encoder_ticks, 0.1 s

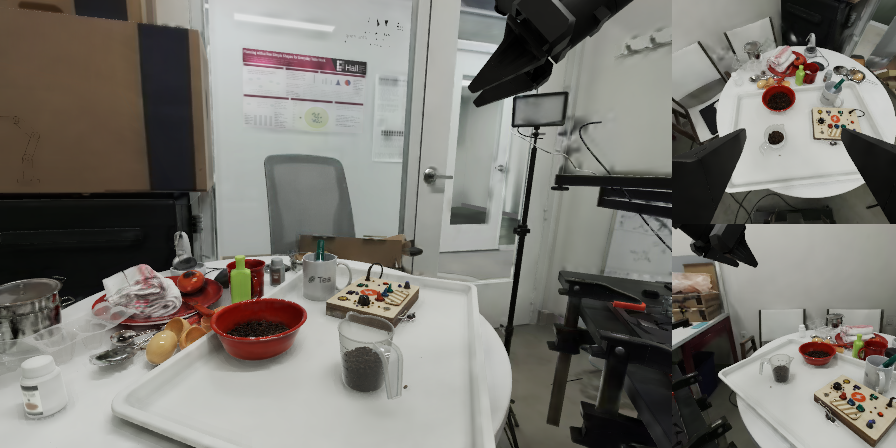R joints 1 73 75 -42 1 3, 368 5 420, 76 0 -65, -3 -100 -3, 86. Camera 353 499 332, 39 -90 -19, -92 -40 2
2059,2877,2896,1569,2056,2087,86

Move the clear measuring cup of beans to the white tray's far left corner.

2102,2986,2912,1588,2101,2205,86
